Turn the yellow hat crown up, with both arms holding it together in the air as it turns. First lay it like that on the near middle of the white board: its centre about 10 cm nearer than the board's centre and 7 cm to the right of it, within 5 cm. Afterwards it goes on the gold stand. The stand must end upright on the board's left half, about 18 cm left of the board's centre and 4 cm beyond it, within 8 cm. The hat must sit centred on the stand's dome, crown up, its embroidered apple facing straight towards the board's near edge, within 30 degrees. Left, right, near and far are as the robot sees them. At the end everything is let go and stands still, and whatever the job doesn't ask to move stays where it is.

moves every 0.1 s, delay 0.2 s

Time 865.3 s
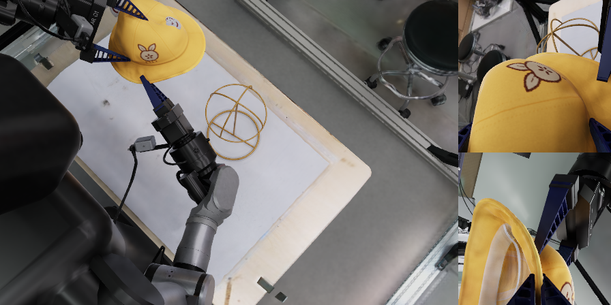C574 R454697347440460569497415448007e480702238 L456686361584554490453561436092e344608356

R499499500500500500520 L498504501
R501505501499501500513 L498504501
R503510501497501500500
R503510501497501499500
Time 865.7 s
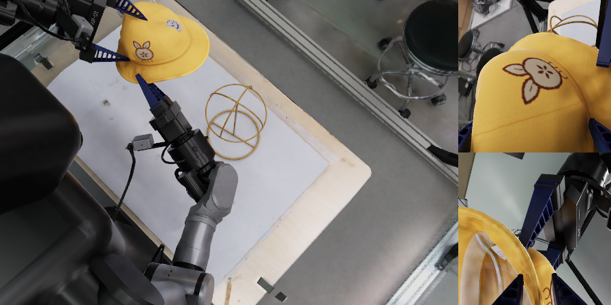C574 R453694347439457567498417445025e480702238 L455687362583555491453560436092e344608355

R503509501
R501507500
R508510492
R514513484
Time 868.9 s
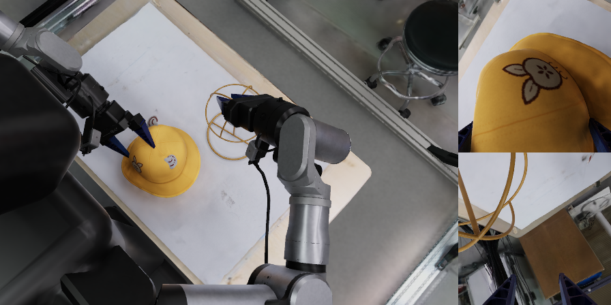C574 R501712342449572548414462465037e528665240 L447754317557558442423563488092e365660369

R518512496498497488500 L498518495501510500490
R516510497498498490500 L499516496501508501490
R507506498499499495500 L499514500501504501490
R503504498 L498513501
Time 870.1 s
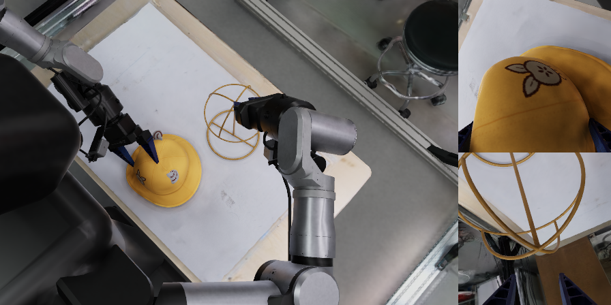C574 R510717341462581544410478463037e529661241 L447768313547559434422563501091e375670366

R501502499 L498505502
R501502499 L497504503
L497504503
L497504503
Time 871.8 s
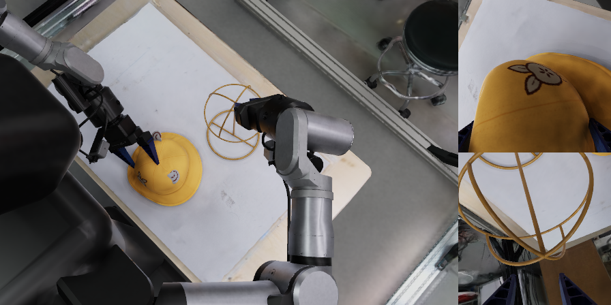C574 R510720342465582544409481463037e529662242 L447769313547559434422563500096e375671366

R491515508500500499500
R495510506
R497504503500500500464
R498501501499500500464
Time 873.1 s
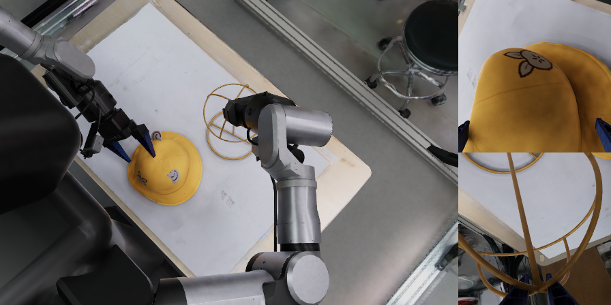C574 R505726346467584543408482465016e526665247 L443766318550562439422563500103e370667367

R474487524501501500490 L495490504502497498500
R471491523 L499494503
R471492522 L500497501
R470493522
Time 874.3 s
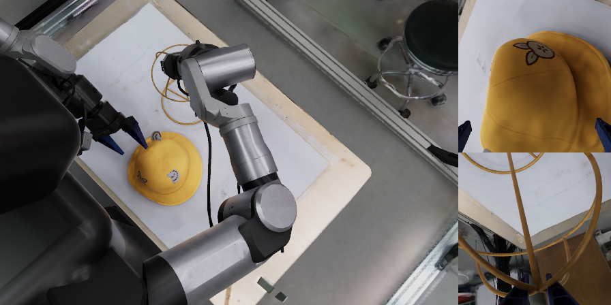C574 R470719370467583545407481468016e514665272 L440760321555564446424565500103e362661367

R467499514e486494519
R468500513501501500490
R467501512
R479500507
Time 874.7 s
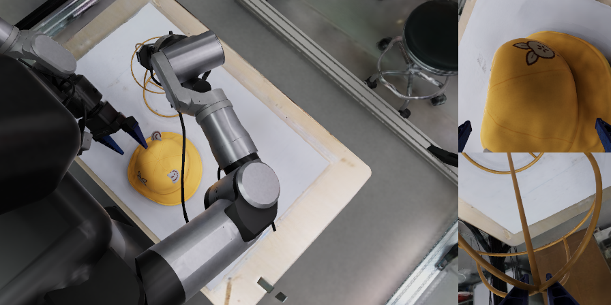C574 R456720375468583545407481469016e508665279 L440760321555564446424565500103e362661367

R483500506
R483501507e492493510
R478500505e493491510
R488500504501501500490
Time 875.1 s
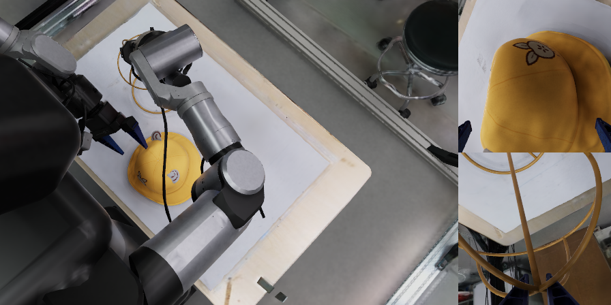C574 R447721378468583546407481469016e502665283 L440760321555564446424565500103e362661367

R492504503
R494506502
R495507501
R497505502e500494503
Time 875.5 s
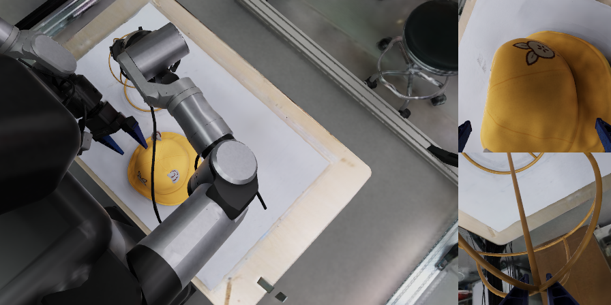C574 R442722379468583547407481470016e500663286 L440760321555564446424565500103e362661367

R497504502e501492504
R498503502
R498503501
R496503501
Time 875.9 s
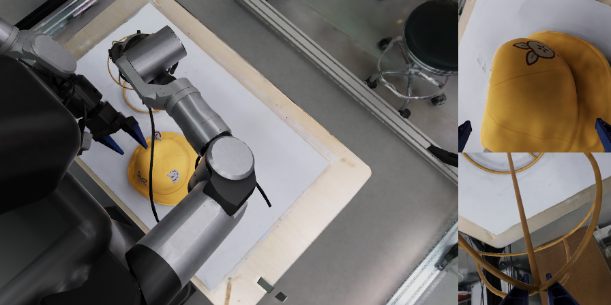C574 R441725379468583547407481470016e499663286 L440760321555564446424565500103e362661367

R497503502
R498501501e500495503
R499498501e502494502
R499498501
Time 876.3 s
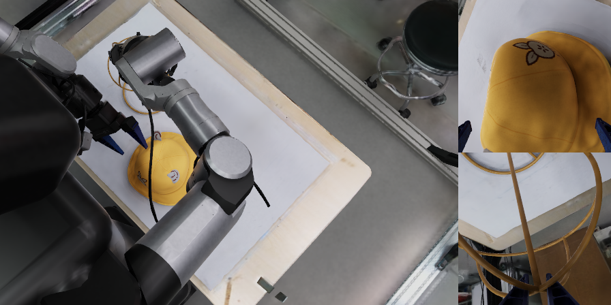C574 R440727379468583547407481470016e499663287 L440760321555564446424565500103e362661367

R498498501
R499498501
R499498501
R499498501
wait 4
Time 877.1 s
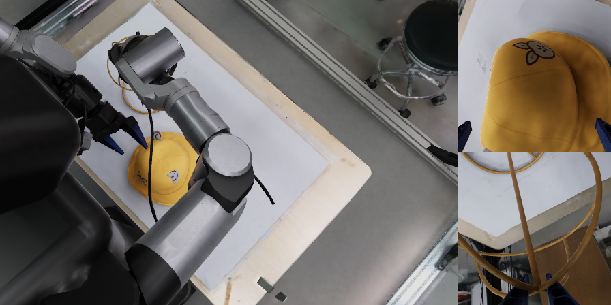C574 R440727379468582547407481470016e499662287 L440760321555564446424565500103e362661367

R500500500500501500514 L505507494501500500500
R500500500500501500513 L511514488
R500500499500500500516 L513517483501501501500
R501501499500500500507 L513519485
Re502493502 L510514488501501500500
Re502492503 L506511492
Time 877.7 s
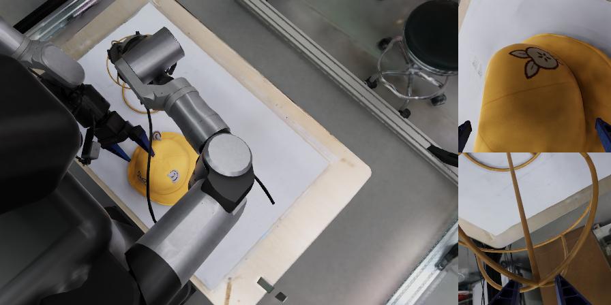C574 R440726380468582547406480470032e499662287 L445766317555565447424565501103e366666366

L502506497
L500503498
L498502500501500501460
L499501500501500501460
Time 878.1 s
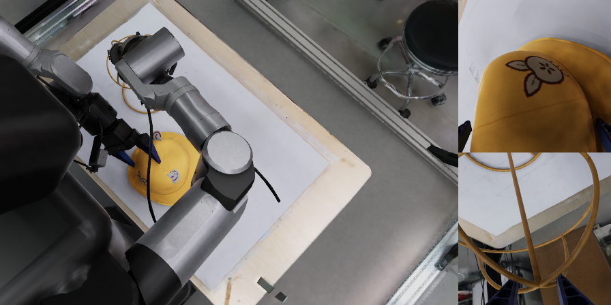C574 R440727379468582547406481470033e500660287 L448769314555565447424565502103e370670365

L499500499500500500460
L499501499500500500460
L499501500500500500460
R504490494498501502500 L500492502497500498490
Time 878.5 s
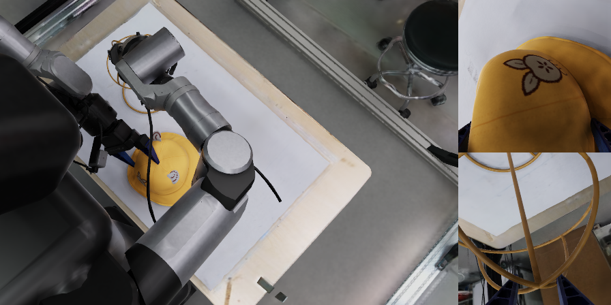C574 R440727379468582547406480471033e500660287 L447769314554565447424565502094e369670365

R508480489497502504500 L499484502494500496490
R515466486497504506500 L499470505491499493490
R519458481496506508500 L498458506488499491490
R523457484496506509500 L499451509489499492490
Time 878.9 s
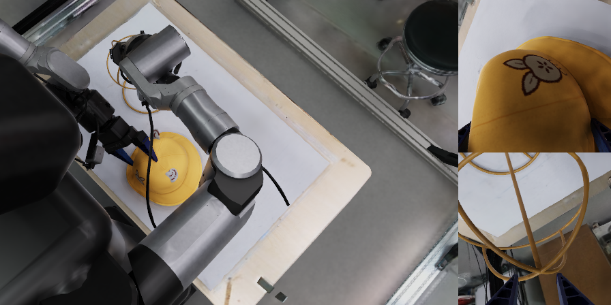C574 R443721376466582545407475474033e505657285 L447764314557559443427568498094e366669365

R523460486496505509500 L499447510490499493490
R525464488496505508500 L499446512492499494490
R525466489496505508500 L498447513493499495490
R526469488496505507500 L498447514494499496490
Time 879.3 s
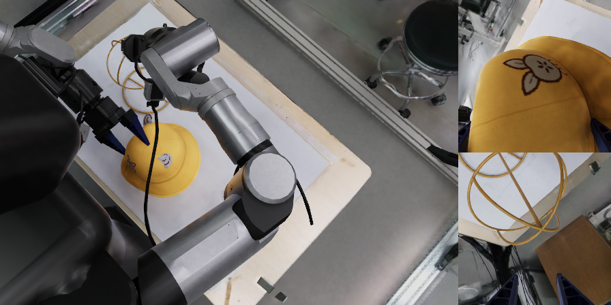C574 R452705369459581542409461485033e515651278 L446743318563544436435575486094e356661365

R527470488497505507500 L497449516496500497490
R527469485497505507500 L497450519498500497490
R529470483496504506500 L497450522
R529469481497504506500 L495453526500499500490
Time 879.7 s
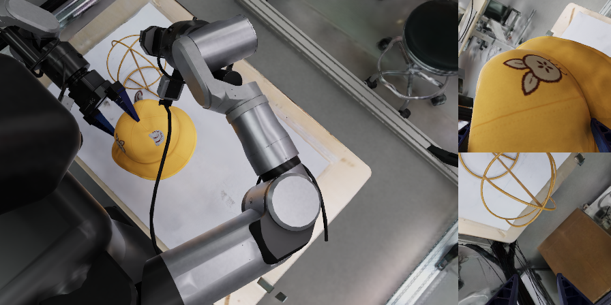C574 R463691364453578540413451494033e523646271 L444722326566536434439577480094e351647366

R530468480497505506500 L495455529501499501490
R526472480498503505500 L494464530503500501490
R523475482498503504500 L494470531505500502490
R519480484498503503500 L494479532505499503490
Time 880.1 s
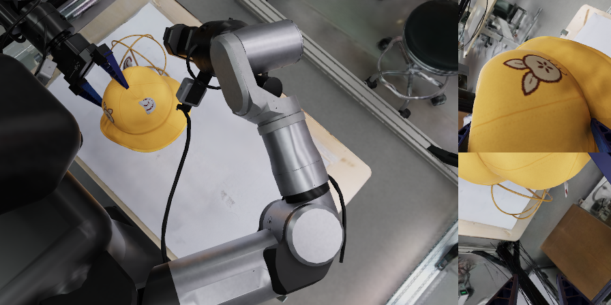C574 R475678355448576539418443502033e528641262 L441703337567536435439576479094e347632365

R516482486499502502500 L494485531505500503490
R513485487499501502500e505486486 L492491531506500503490
R512487489499501502500e505485486 L493494533507499503490
R511490492 L492499533507499504490
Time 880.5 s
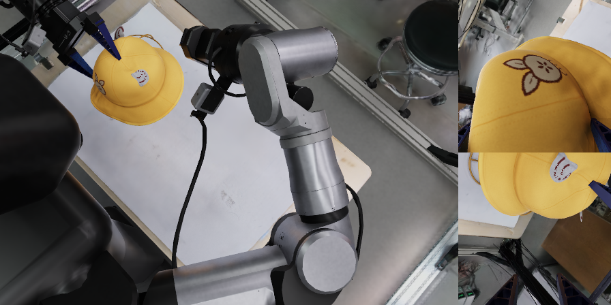C574 R483670348446575539421439506033e531638255 L438695350565544438435574484094e347624363

R509492493499501501500 L493502533507500504490
R506493495 L494505529506500504490
R504495497 L495506524505499503490
R503497498e501492494 L496506519504499502490
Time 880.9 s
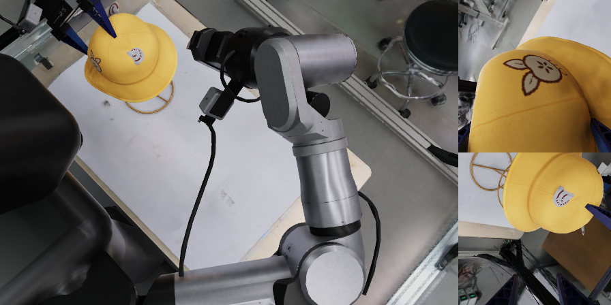C574 R487666345445574538422438508033e533634251 L434696363562554443430571491094e347622364

R502498499e501491495 L498503510
L499503508502500501490
R501500500 L498504509
L499503508502500501490
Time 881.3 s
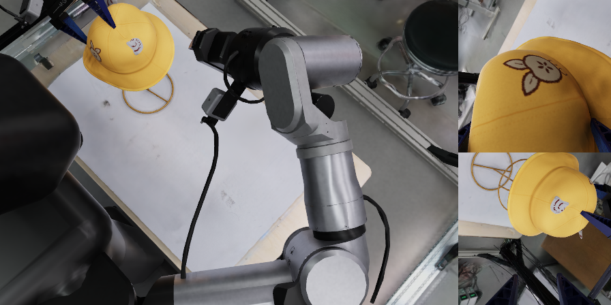C574 R487665344445574538422438508033e533631250 L432698370561559447428569494094e348624364

L499503507
R501499500 L500502506501500501490
Re500494496 L499503505
Re500493496 L500502504501500500490
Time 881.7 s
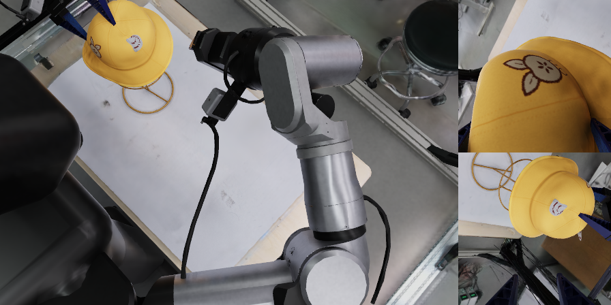C574 R488665344445574538422438508033e533631250 L431700373560561448426568495094e348625365

L499502504502500500490
L499502505
L499501503
hold
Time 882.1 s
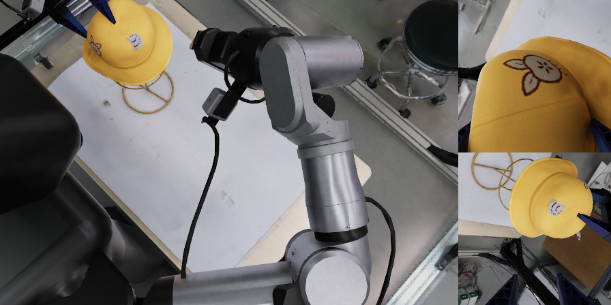C574 R488665344445574539422438508033e533630249 L431701375559562449426567496094e349626365

hold
hold
hold
hold
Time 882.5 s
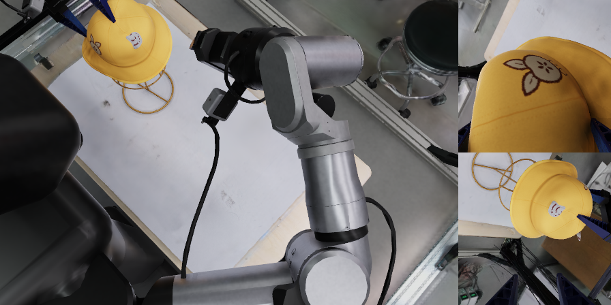C574 R488665344445574538422438508033e533629249 L431701376559563449426567497094e349626366

L502510500500500501490
L502521500
L501528501
L500532501
L500519501
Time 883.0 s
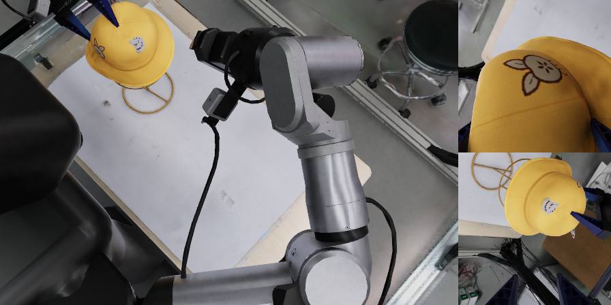C574 R488665344445574539422438508033e533629249 L431706375559563449426567497094e350629366

L499516501
L500520501
L499521500
L499512501
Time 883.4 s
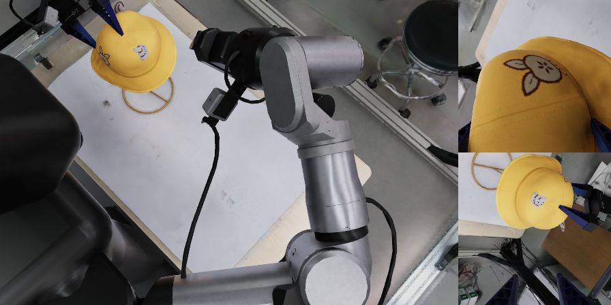C574 R488665344445574539422438508033e533629249 L432715376559563449426567497094e351635368

L499510501
L499511501
L499511501
L499509501
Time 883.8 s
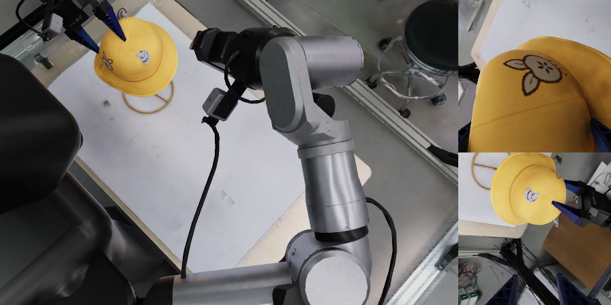C574 R488665344445574539422438508033e533629249 L432720375559563449426567497094e352639368

L499508501
L499507501
L499507500
L499507500
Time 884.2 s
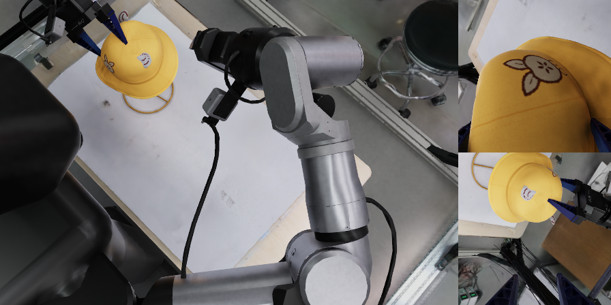C574 R488665344445574539422438508033e533629249 L432723376559563449426567497094e353641368

L499507501
L499504501
L499502500
hold
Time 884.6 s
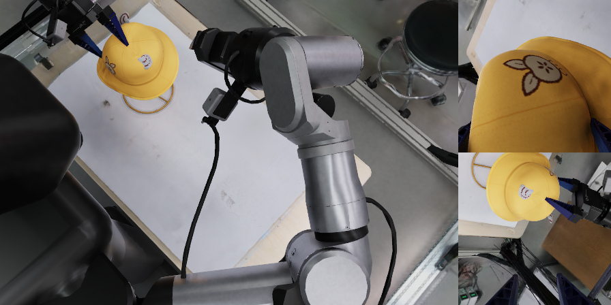C574 R488665344445574539422438508033e533629249 L432726376559563449426567497094e354643368

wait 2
L499501500501500501514
L499501500501500501510
L500500500500500500508
hold
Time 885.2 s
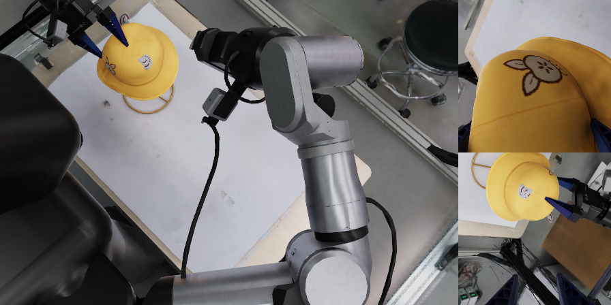C574 R488665344445574539422438508033e533629249 L432726376558564450425566497098e354643368

hold
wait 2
L494493506
L488486511
L480477520
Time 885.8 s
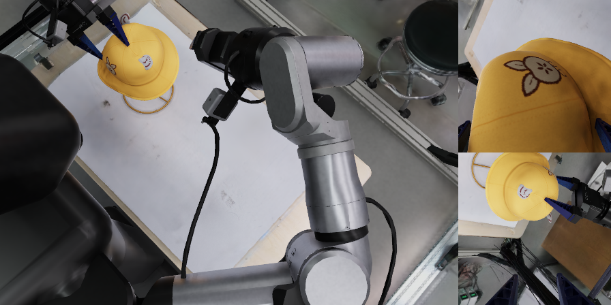C574 R488665344445574539422438508033e533629249 L431726376558563449425566497102e353642368

L474472524
L477476523
L483481518
L492490510
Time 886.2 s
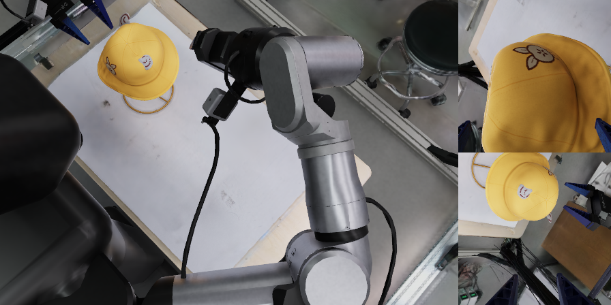C574 R488665344445574539422438508033e533629249 L422716383558563449425566497102e352638368

L498497505
hold
hold
hold
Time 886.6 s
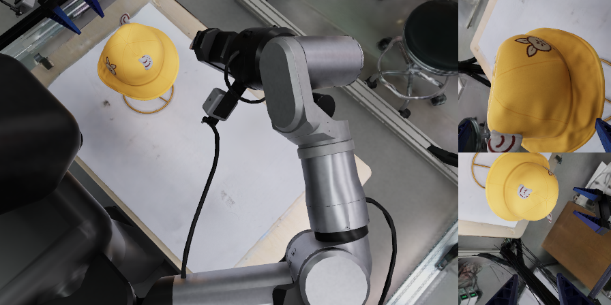C574 R488665344445574539422438508033e533629249 L419713386558564450425566497102e351636368

hold
hold
hold
hold
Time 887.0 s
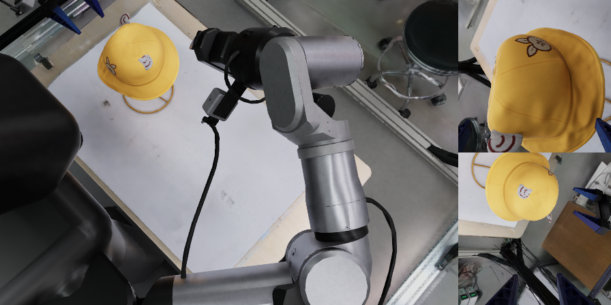C574 R488665344445574539422438508033e533629249 L419713386558564450425566497102e351636368

hold
hold
hold
hold
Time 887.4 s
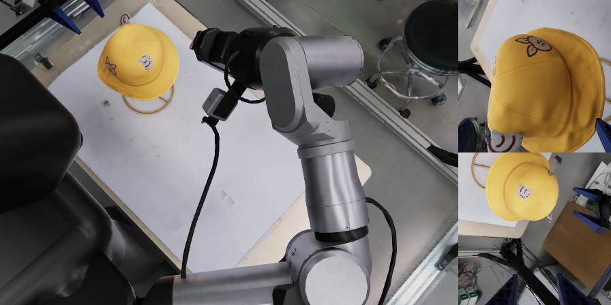C574 R488665344445574539422438508033e533629249 L419713386558564450425566497102e351636368

hold
hold
hold
hold
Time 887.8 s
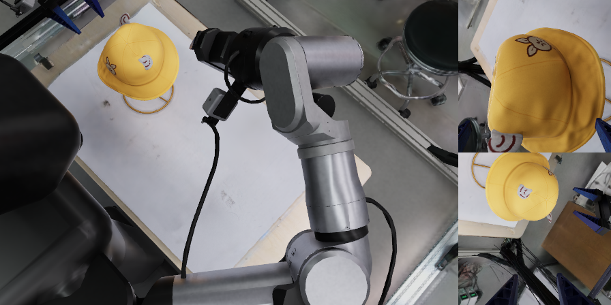C574 R488665344445574539422438508033e533629249 L419713386558564450425566497102e351636368

done
